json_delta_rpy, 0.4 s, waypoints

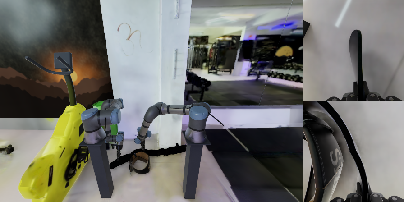R 464 70 94, -9 -12 -99, 98 -17 -7, 9. L 320 371 94, -46 11 -88, 81 45 -37, 10. Camera -740 -78 1212, 94 2 -34, 2 -100 -2

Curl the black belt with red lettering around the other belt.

{"right": {"position": {"x": -1.9, "y": 10.0, "z": -0.7}, "rotation": {"roll": 0.3, "pitch": 0.0, "yaw": 0.1}, "grip": 0.00}, "left": {"position": {"x": -30.6, "y": -13.1, "z": -1.7}, "rotation": {"roll": -0.1, "pitch": -0.1, "yaw": 10.6}, "grip": 0.00}}
